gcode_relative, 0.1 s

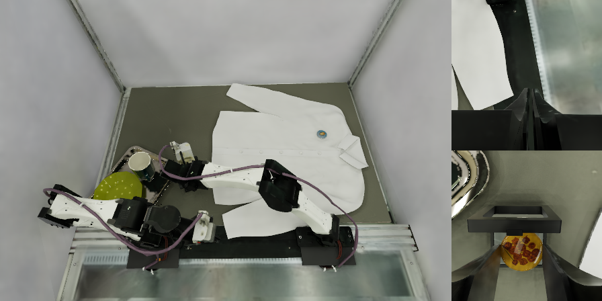R 223 186 54, 61 21 -76, 34 -94 1, 43. L -36 72 192, -14 -89 -43, -99 15 0, 3. Camera -174 21 953, 50 2 -87, 0 -100 -3

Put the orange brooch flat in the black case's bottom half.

T1 G91 G1 X0.3 Y0.3 Z0.2 A0.0 B0.0 C0.0 S26.2
T2 G91 G1 X0.0 Y0.0 Z0.0 A0.0 B0.0 C0.0 S2.3
